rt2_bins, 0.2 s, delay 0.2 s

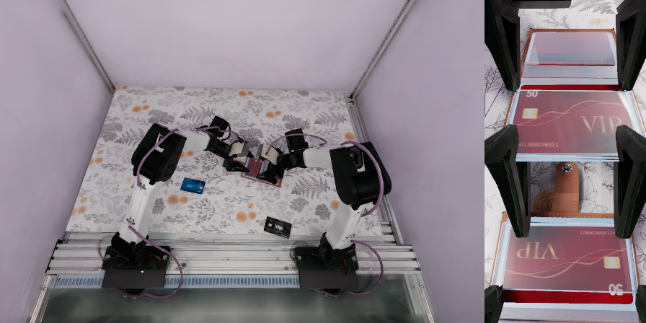R 336 -108 20, 18 67 -72, 97 -25 0, 89. L 353 -55 21, -23 -86 -45, -97 26 0, 66. Camera -110 4 850, 49 -4 -87, 0 -100 4

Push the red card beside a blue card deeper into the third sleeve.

0 128 127 127 126 125 129 26 128 127 128 128 128 128 77
